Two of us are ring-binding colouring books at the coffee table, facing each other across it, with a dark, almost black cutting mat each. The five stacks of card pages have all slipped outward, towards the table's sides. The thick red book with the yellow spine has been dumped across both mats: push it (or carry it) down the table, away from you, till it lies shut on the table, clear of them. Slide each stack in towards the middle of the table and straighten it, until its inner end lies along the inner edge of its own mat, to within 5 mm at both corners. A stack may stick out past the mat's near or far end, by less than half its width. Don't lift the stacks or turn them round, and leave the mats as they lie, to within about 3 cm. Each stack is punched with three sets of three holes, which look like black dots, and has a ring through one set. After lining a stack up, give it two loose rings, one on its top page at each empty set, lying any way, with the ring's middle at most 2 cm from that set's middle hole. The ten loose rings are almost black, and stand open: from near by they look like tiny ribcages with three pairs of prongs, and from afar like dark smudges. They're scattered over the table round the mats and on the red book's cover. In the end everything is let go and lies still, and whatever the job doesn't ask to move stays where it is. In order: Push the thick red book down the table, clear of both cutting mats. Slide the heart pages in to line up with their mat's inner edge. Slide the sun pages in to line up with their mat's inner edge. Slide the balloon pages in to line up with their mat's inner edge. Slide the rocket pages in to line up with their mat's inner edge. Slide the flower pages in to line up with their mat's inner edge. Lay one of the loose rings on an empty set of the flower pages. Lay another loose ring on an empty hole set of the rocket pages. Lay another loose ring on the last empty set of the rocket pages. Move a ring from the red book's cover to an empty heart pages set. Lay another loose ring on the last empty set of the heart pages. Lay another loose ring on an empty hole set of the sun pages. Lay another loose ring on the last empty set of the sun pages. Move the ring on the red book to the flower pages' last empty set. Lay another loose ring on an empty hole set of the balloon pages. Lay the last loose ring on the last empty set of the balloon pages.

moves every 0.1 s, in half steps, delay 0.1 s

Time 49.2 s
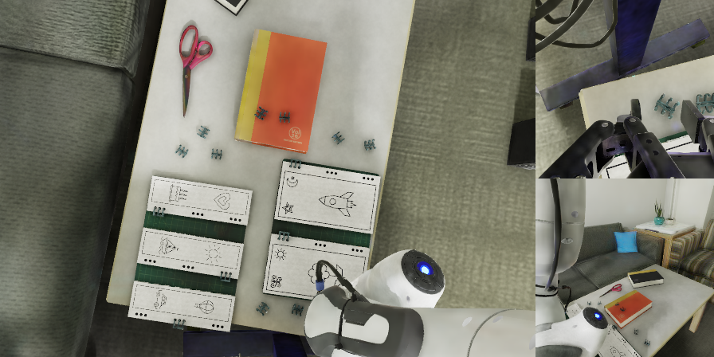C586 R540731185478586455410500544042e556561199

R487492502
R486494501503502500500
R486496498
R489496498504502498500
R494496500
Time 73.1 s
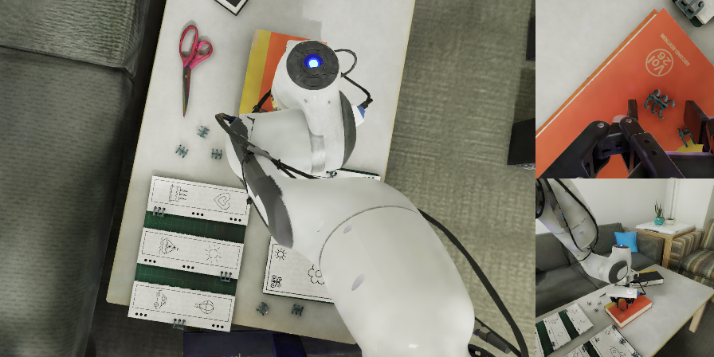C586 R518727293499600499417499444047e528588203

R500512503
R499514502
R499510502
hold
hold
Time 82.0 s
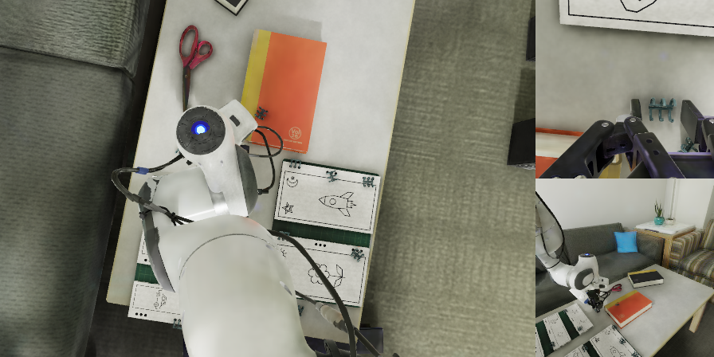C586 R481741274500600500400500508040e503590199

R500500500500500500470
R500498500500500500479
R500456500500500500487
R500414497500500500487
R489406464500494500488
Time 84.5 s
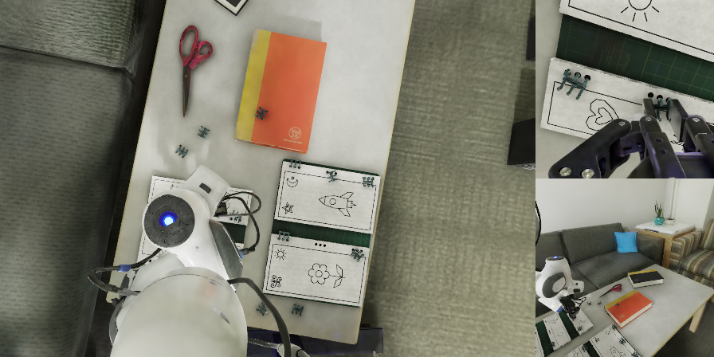C586 R471736243499600500401499488020e493572199

R500502506
hold
hold
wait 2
R502500501500500500522
R500500500500500500522
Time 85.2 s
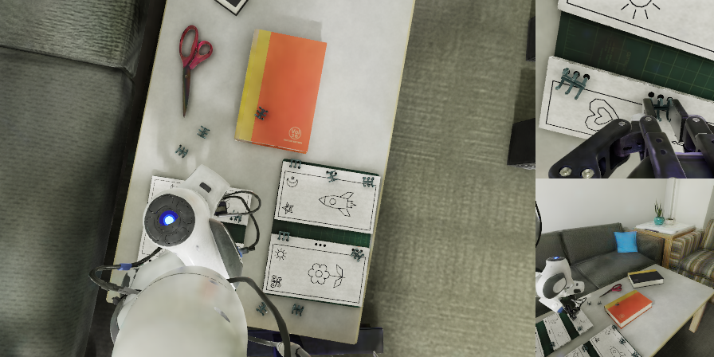C586 R471737244499600500401499488020e493572199

R501472514501506498521
R502442528504514498512
R504448551507520498500
R504476559507522498500
R506506558508520497500
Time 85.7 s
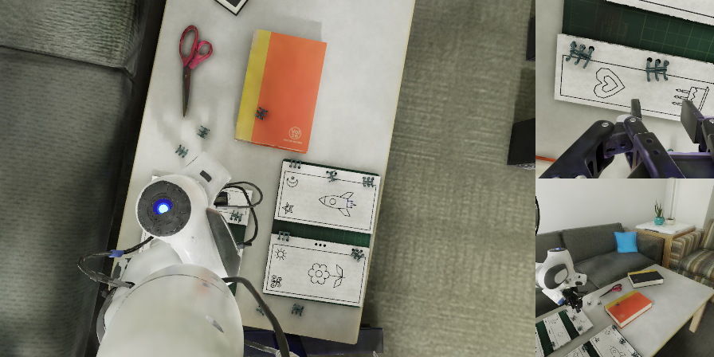C586 R472728252500600503400500499042e492566199

R505508562508520497500
R501500567510524498500
R502500562507522498500
R504504559507520498500
R503504561508522499500
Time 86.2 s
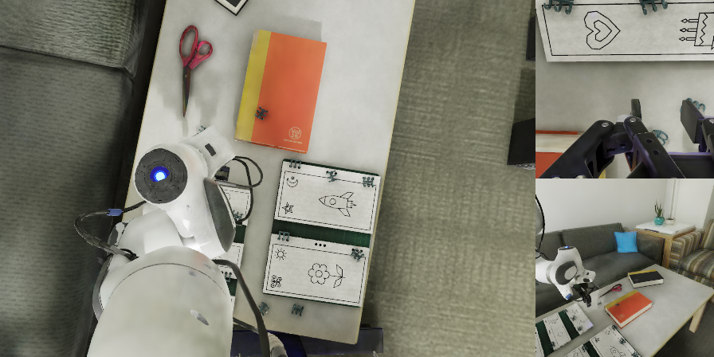C586 R473729268503599510402501519042e490574197

R503504558508520497500
R502504531504512498500
R499502526504510498500
R502500528504510498500
R501500533504510498500
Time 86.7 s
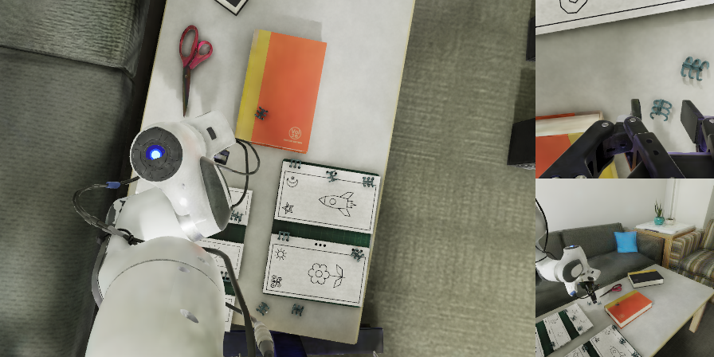C586 R474729279506599515406501533042e490580196

R499502523503508500500
R500500518503506500500
R501500517503506500500
R500500516503506500500
R501500514501506498500
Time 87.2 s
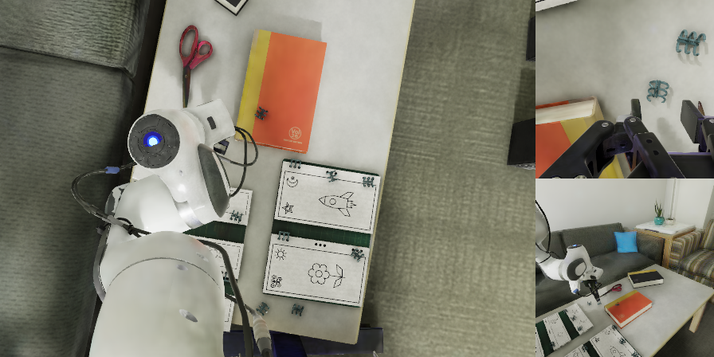C586 R474730284507598517408500539042e490584196

R501500514501506498500
R498500511
R500500506
hold
hold
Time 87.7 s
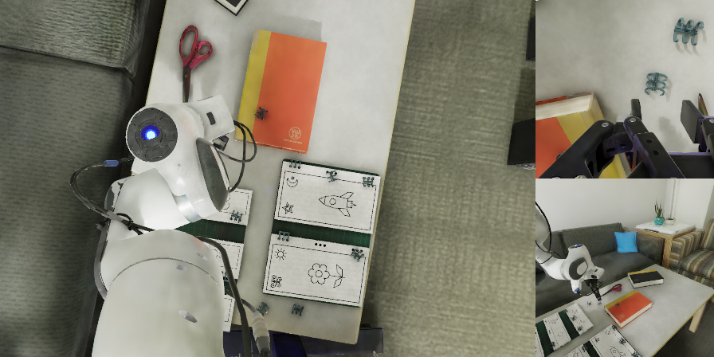C586 R474730287508598518409500542042e490587195

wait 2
R500516500500494500504
R498530499500490500500
R497536500502490501500
R497526503502490501500
R497516503500492500500
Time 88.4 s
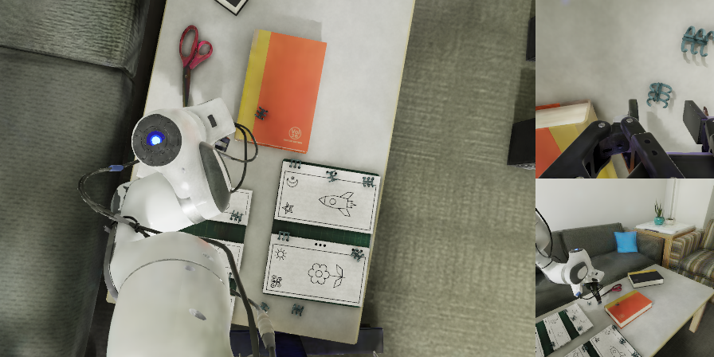C586 R474735287507598518407500536046e492593194

R499514502500494500500
R499514502500494500500
R500514503
R500514503
R500516500
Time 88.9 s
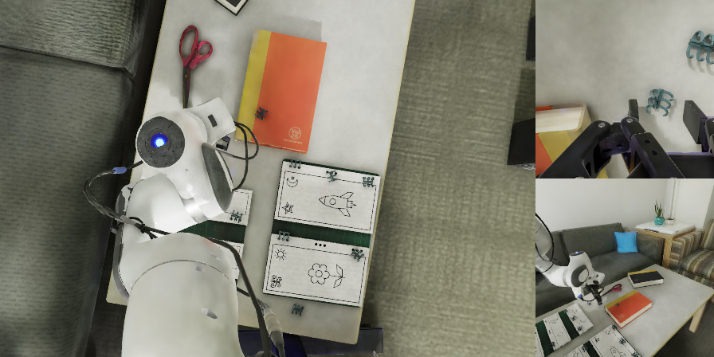C586 R474739287506598519405500532046e494597193

R500510500
hold
hold
hold
hold
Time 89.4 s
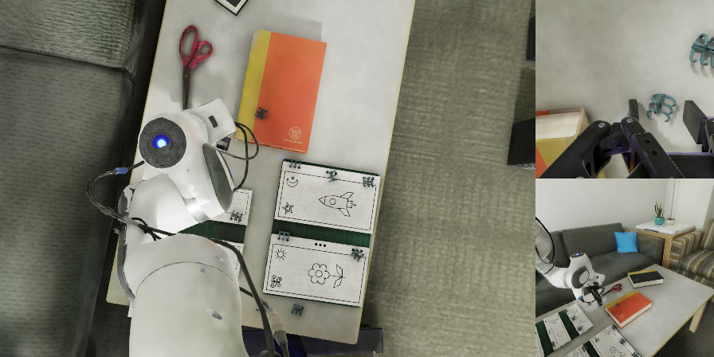C586 R474740287506598519405500531046e495600192

hold
R500500500500500500462
R500500500500500500462
R500498500500500500465
R500498500500500500475
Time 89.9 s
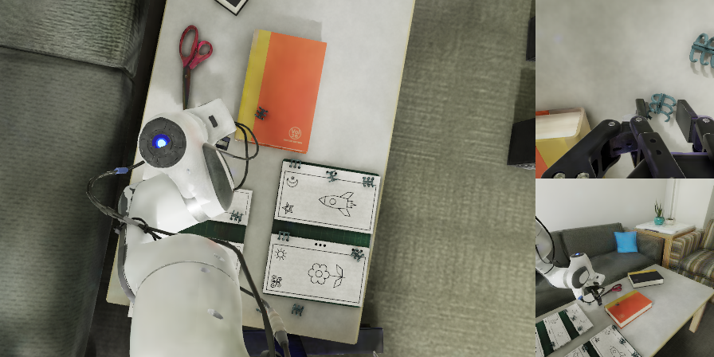C586 R474740287506598519405500532034e495600192

R493460486497496500484
R489422472497492500484
R479428448494488500485
R478468431493484499490
R479506429493482499490
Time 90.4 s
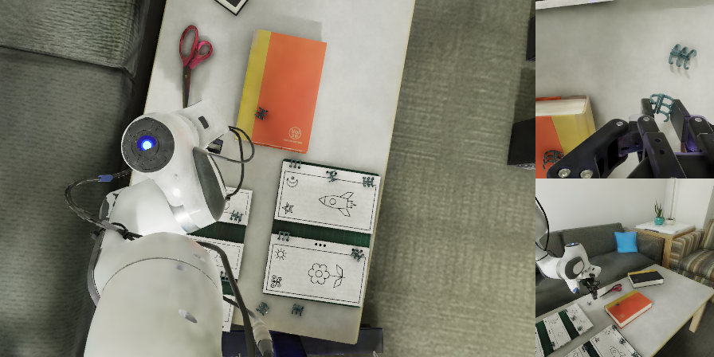C586 R470728280505599515403501525023e489580196

R490504460497490500490
R484490463494490500490
R479492450493484499490
R474502430492482501490
R484498457497490500490
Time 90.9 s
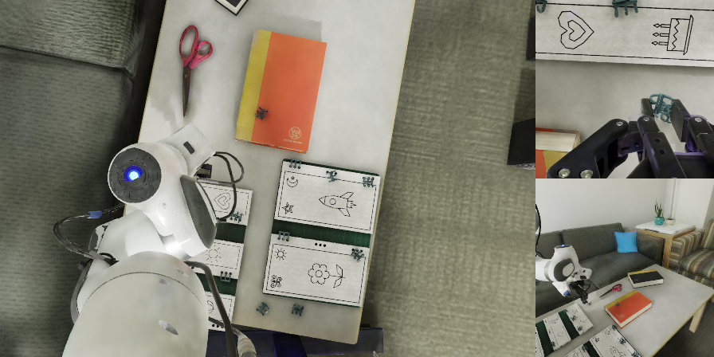C586 R465729267504599510401502512023e487574196

R487496460496490502490
R483498449493484499490
R475500431492482501490
R486498459497490500490
R487498463497490500490
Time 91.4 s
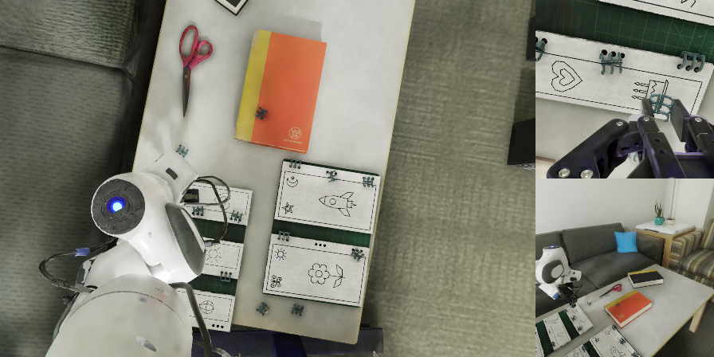C586 R459729251502600504400502498023e484569194

R482498450493486499490
R472498431490484499490
R484496457496488499490
R490498462496490499490
R485500450494486500490
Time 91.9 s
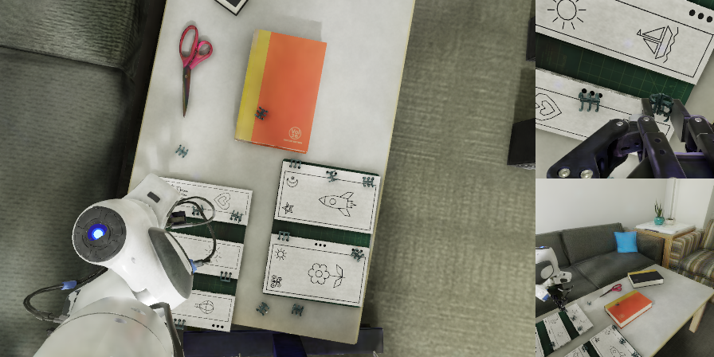C586 R453728238502600498401502485023e481565192

R477500435493484499490
R477500444494486500490
R485504456496488499490e494498495
R489506464497490500490
R496504480
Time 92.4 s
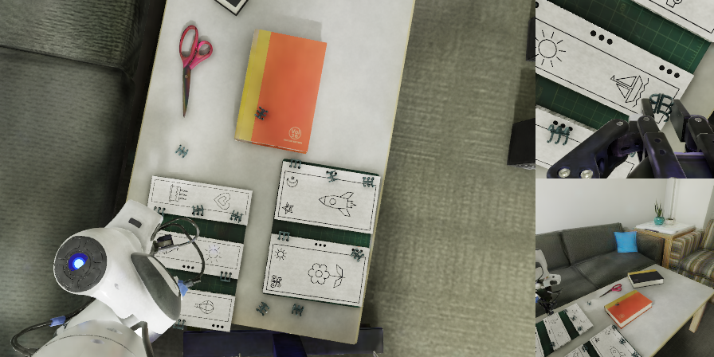C586 R448729224503600493404501472023e478564191

R495510488497498500490
R496516489497496500490
R495520488497494500490
R498518493
R498512499
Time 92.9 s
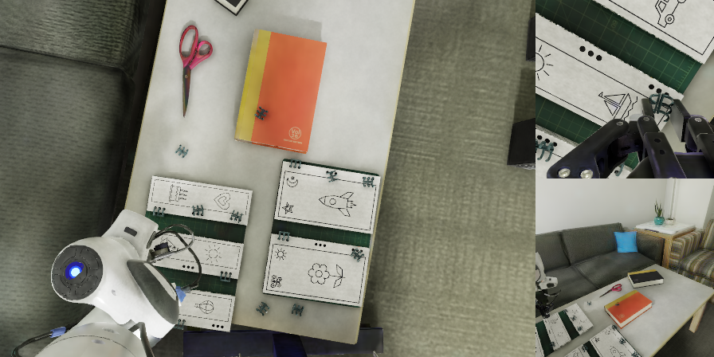C586 R446732219503599490405500468023e478566190

R499512502
R500514503
R502518504
R502518504
R502512504
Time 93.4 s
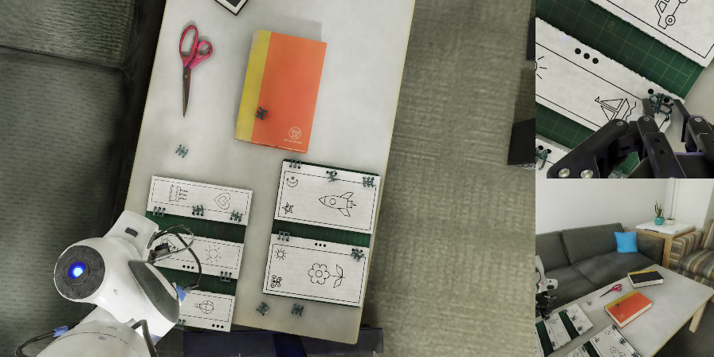C586 R446735219503599490405500468023e478568190

R502506504
R502502504
R503502503
R503502503
hold
hold
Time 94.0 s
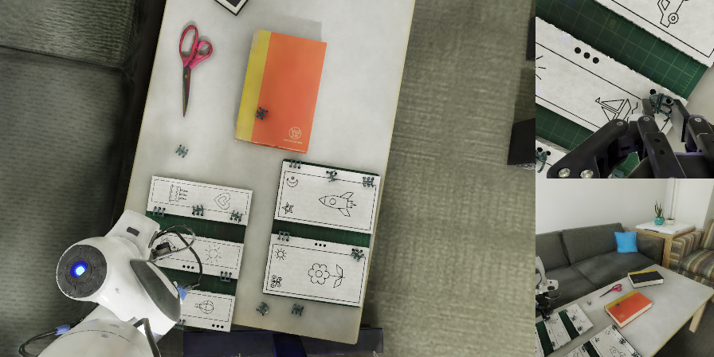C586 R446736219503599490405500468023e478569190

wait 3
R500500500500500500519
R500500500500500500519
R504474517500492500519
R510446535502484501511
R518452555502480501500
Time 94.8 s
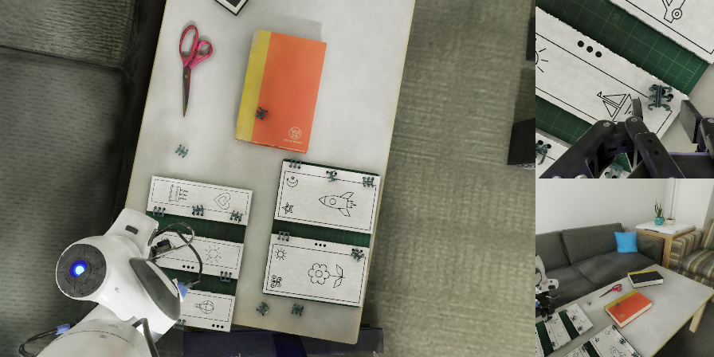C586 R446733222503600492407500464041e478569191

R526480559499478502500
R522506561500480503500
R516506564502480504500
R515498566502476501500
R516500564502476501500
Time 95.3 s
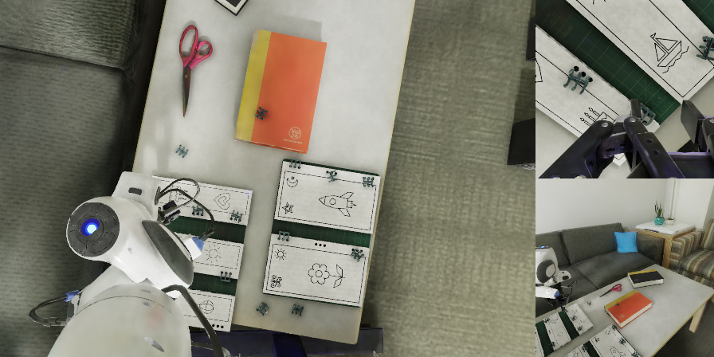C586 R452729238503600495416499446042e487567196

R518504565500478503500
R519506564500476503500
R519502567500476503500
R518502565502478501500
R516502564502478501500
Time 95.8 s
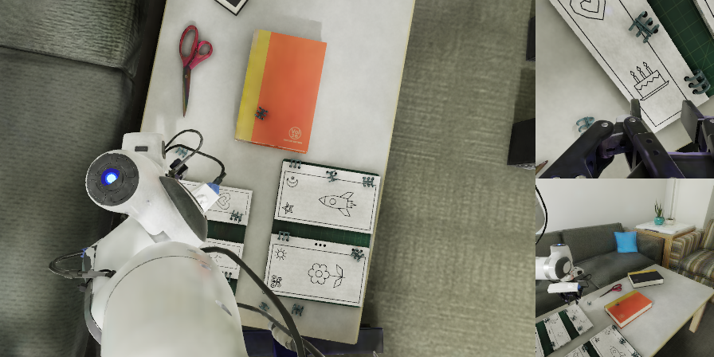C586 R457729256502600497430499429042e495573199

R516504561502478501500
R510502538500488503500
R509502529500490503500
R508500528502488501500
R510500535500490500500
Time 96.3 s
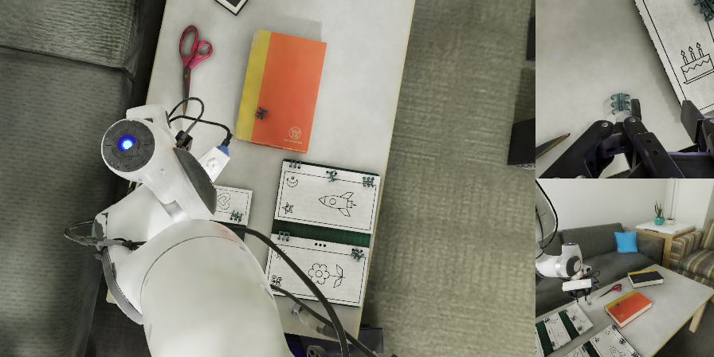C586 R460730268501600499441499419042e500580201

R509500526500492500500
R504500520500492500500
R505500515500494500500
R505500515499496502500
R507500517499496502500
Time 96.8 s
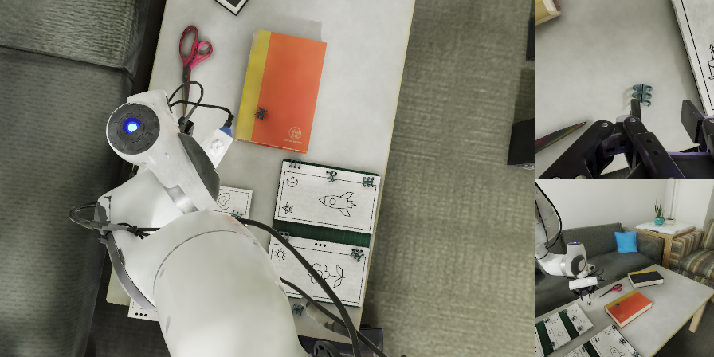C586 R461730273500600500447500415042e502584200

R505500515500494500500
R504498514
R502498507
R503498503
hold
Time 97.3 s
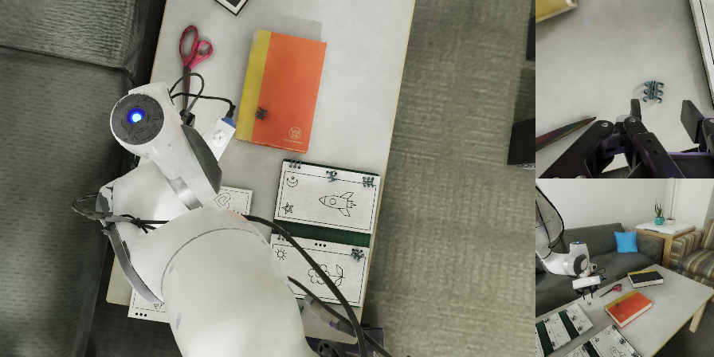C586 R462730276500600500450500414042e503587200

hold
R504516501500504500500
R503530503500508500500
R500536503500508500500
R496526502500506500500
R497514503
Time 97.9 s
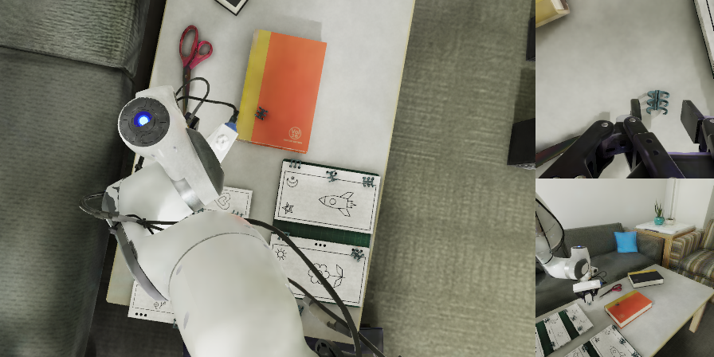C586 R463736276500600500446500416042e503593198

R499512502500504500500
R499514502
R497514500
R499512502500502500500
R499512502
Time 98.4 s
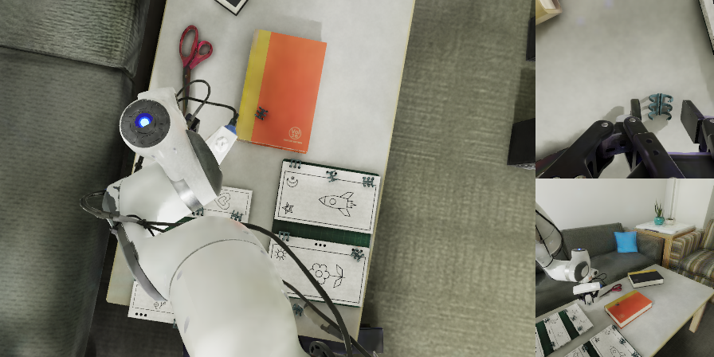C586 R463739276500600500444500417042e502598196

R499508502
R497504500
hold
hold
hold
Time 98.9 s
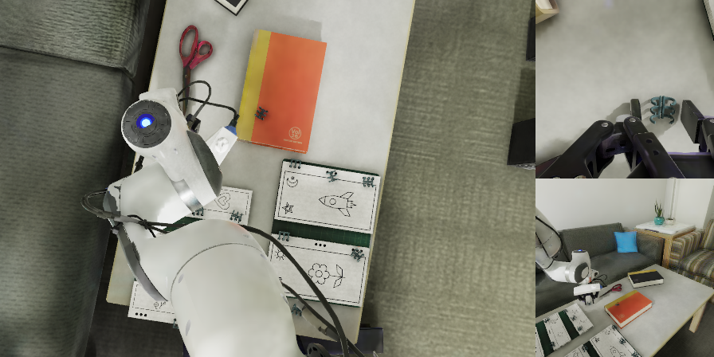C586 R463741277500600500443500418042e502601195

R500498500500500500466
R500498500500500500466
R500498500500500500469
R500498500500500500478
R502458486500504500485
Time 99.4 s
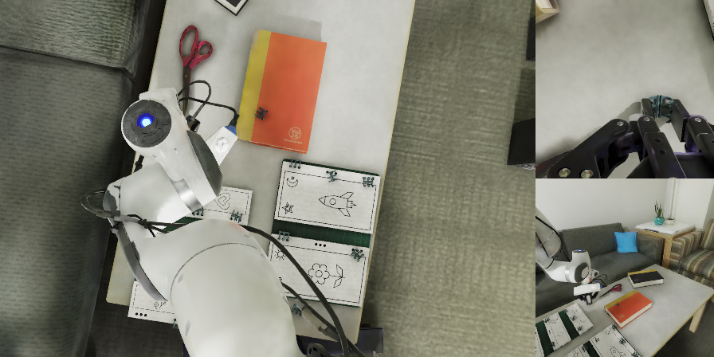C586 R463741277500600500443500418022e502598196

R501418472500508500486
R506424444500514500486e492352540
R510462427500520500490
R505504420502522501490
R499506452502512501490
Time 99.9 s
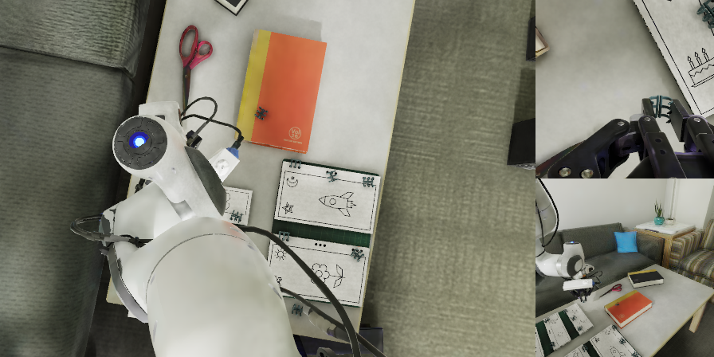C586 R464729265500600499434499425022e501575201

R501490459500512500490
R503492447500520500490
R503500420500520500490
R499500446503512500490
R502496454501514498490
